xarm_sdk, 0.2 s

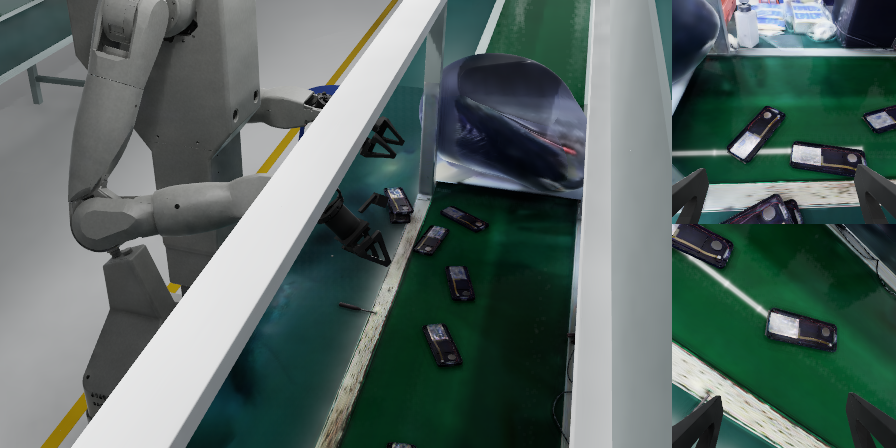R 529 -224 175, 69 12 -72, 52 -76 38, 76. L 442 244 209, 93 -1 -38, 0 -100 3, 89. Base. Head 0 66. Camera 902 -1669 1150, -27 82 -51, 95 31 0
right.set_servo_cartesian([528.5, -224.2, 175.3, 152.1, -35.9, 51.6])
right.set_gripper_position(721)
left.set_servo_cartesian([442.3, 244.0, 208.7, 176.0, -67.7, 3.5])
left.set_gripper_position(839)
base.move(0.0, 0.0, 0.0)
head.move(0.0, 66.2)

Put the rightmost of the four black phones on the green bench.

right.set_servo_cartesian([543.0, -215.9, 167.9, 152.7, -30.3, 58.7])
right.set_gripper_position(723)
